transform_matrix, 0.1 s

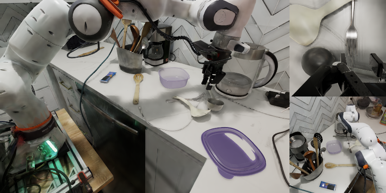R 632 -373 82, -12 8 -99, 61 79 -1, 40. Camera 48 -600 413, 55 61 -58, 74 -67 0
matrix: -0.782 0.611 -0.120 0.632 0.606 0.792 0.083 -0.373 0.146 -0.008 -0.989 0.082; gripper: 0.040

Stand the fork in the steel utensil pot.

matrix: -0.785 0.608 -0.120 0.630 0.602 0.794 0.085 -0.372 0.146 -0.006 -0.989 0.067; gripper: 0.039
